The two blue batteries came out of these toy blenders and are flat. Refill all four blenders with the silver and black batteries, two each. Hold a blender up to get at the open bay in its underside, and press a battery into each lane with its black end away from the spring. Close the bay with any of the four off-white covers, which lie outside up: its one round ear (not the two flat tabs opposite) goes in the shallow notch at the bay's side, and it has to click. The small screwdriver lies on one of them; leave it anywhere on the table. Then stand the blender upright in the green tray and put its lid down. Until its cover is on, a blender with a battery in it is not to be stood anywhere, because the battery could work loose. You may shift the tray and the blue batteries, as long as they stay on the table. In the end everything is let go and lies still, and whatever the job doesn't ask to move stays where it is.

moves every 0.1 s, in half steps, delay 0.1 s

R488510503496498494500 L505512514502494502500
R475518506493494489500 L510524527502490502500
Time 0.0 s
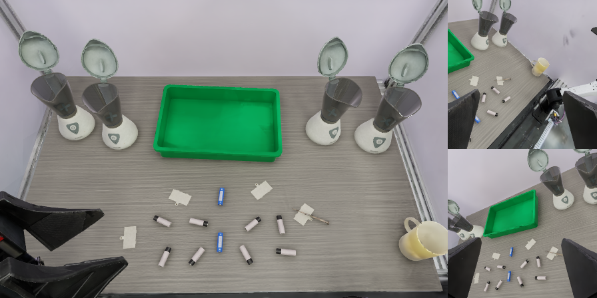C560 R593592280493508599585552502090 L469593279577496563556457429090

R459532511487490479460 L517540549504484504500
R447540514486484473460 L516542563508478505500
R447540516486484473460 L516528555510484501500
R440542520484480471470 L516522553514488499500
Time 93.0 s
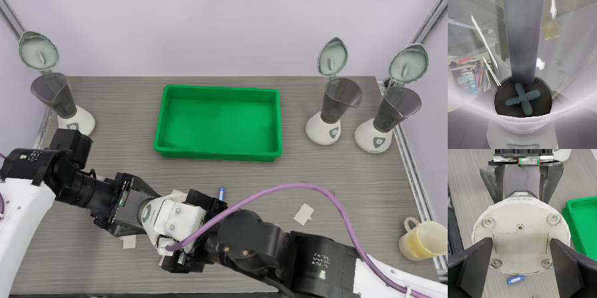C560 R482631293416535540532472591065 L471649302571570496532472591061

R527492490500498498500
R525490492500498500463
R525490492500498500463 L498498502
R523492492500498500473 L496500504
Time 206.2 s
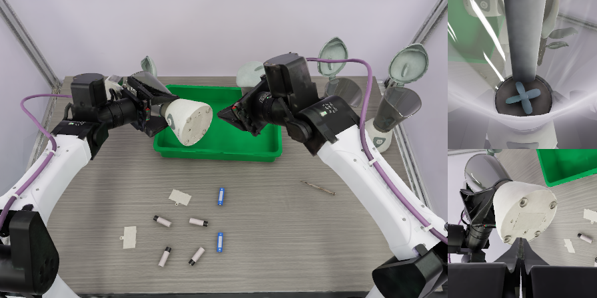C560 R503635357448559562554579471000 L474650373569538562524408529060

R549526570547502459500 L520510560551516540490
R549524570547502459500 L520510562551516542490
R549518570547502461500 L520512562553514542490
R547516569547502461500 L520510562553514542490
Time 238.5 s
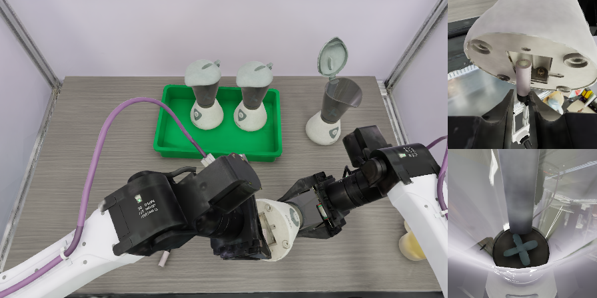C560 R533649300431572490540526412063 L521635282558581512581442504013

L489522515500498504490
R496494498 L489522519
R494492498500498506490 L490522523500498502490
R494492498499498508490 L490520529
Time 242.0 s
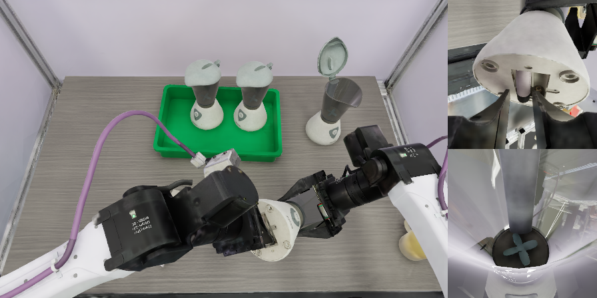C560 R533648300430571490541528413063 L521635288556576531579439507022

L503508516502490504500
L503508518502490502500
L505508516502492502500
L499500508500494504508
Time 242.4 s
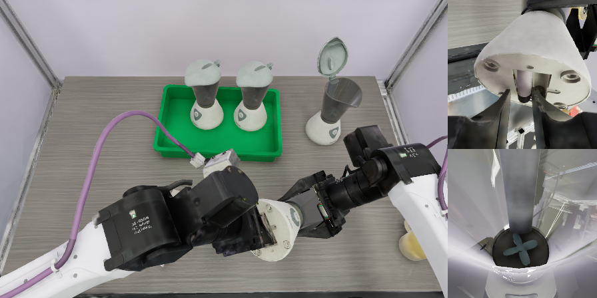C560 R533648300430571490540528413063 L521635288556577531579439507021

L494492500498496504508
L486482493498498504511
R502504504 L479476484496498504506
R504506506 L473468482498498502500
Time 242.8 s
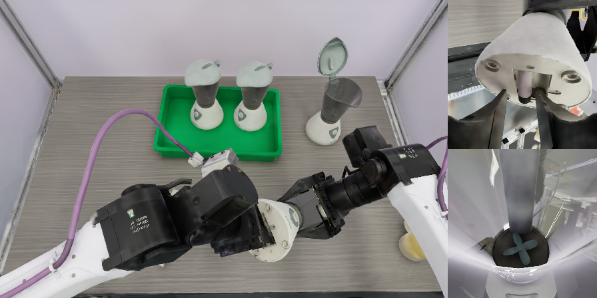C560 R532647299429570489539526412063 L520634288555578531580440508033

R505510508 L465460480500496502500
R509514509505498492490 L467462486504496500500
R509516509507498492490 L468460496506494496500
R509516509507498492490 L472466502509494493492
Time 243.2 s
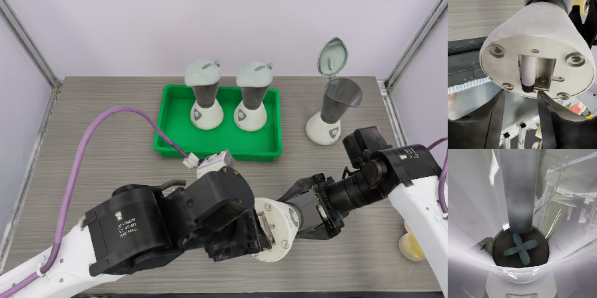C560 R532646299428569489538525411062 L518631285554579530581442508033

R507514509505498492490 L476468504509494487492
R508514507504498494490 L481474507509494483476
R506512506502498494490 L489484511509496481481
R504510506 L503490518507496480487
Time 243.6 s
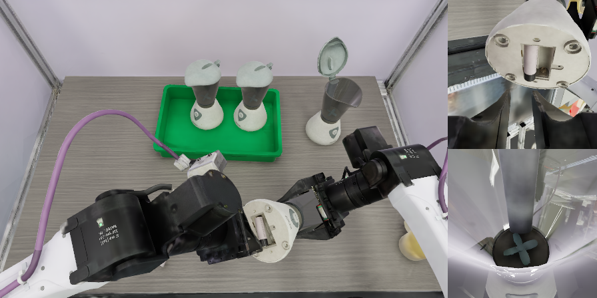C560 R532647299429570489540526412062 L515630284557576531578438507007

R504508504 L515492521507498480500
L515488521507498482500
L513486519505498484500
L511482517507498486500
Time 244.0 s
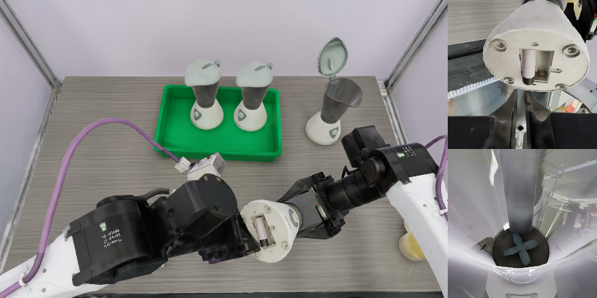C560 R533648300431571489541526412062 L517632285560573532576435506006

L509484519507498486500
L507488519505498490500
L507492519505498492500
L503486514505498492500
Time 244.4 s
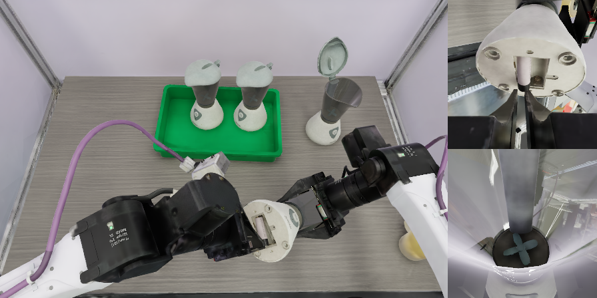C560 R533648300431571489540526412062 L519632287562571533574433506006

L501488512504498494500
L499492510504498494500
L497492510
L497492510
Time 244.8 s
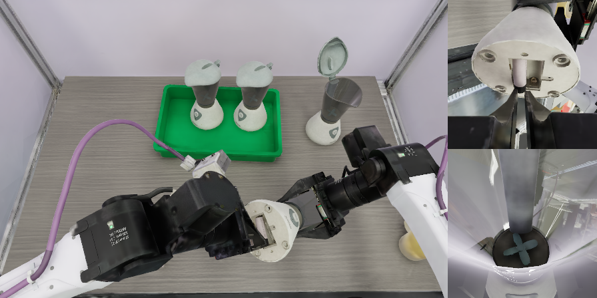C560 R533648300431571489540526412062 L520633287563570533573432506006

L495488510504498496500
L495488508
L496488506
L496490502
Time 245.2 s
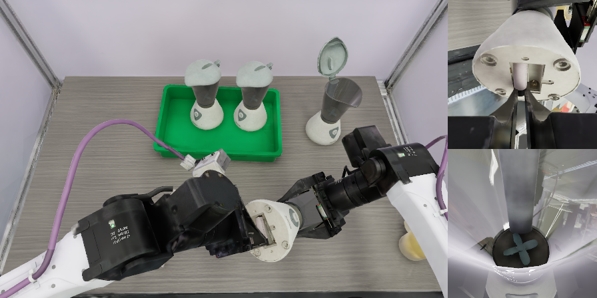C560 R533648300431571489540526412062 L520632288563569534572431506006

L498492502
hold
hold
hold
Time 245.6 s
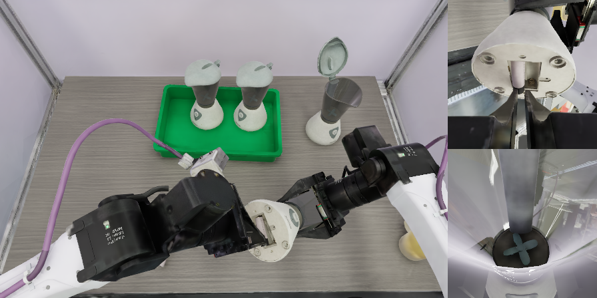C560 R533648300431571489540526412062 L519631288564569535572430505006

hold
L500504500
L500508500
L502510500498500502500
L502512500
L504516500498500504500
L506520502498500506500
L508524505495500508500
L510528505495500508500
L516532507495500510500
L516530507495500508500
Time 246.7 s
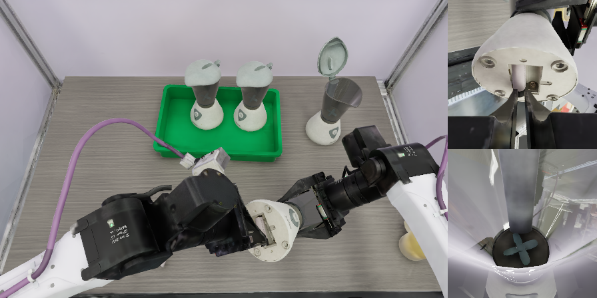C560 R533648300431571489540526412062 L520633289563570534573431506006

L516528507495500508500
L516528507495500508500
L518528507495500508500
L518526507495500508500
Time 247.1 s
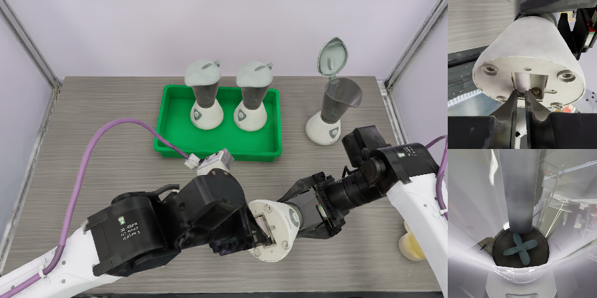C560 R533649300431572489540526412062 L521635289562571533574433506006

R498496500 L518524507495500508500
R496496500 L518524505495500508500
R494496498 L516524503496500506500
R494494498 L514522503496500506500
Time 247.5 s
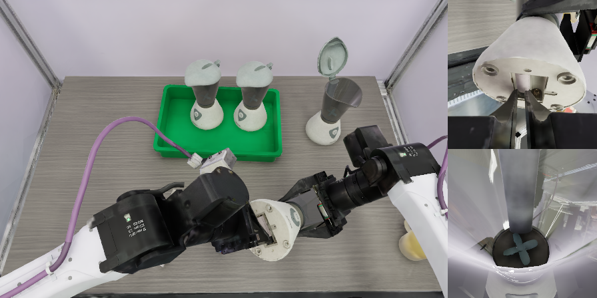C560 R534649301432572490540526412062 L521635290561572533575434507006

R494494498 L514520503
R494494498 L514520503
R494494498 L514520503
R494494498 L514520503
R494494498 L514520503
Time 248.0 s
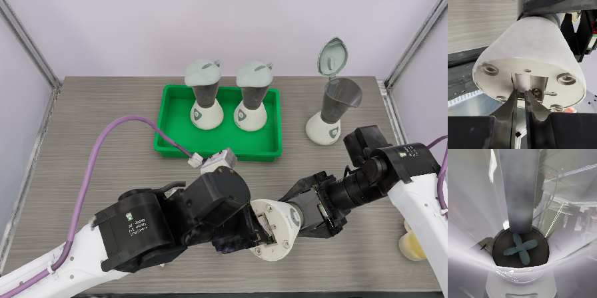C560 R534649301432572490540526412062 L521636290560573533575435507006

R494494498 L514520503
R494494498 L500508494
R494494498 L489500485
R494494498 L472486474
R494494498 L453472463
R496494498 L437470457498500506500
L427472453497502508500
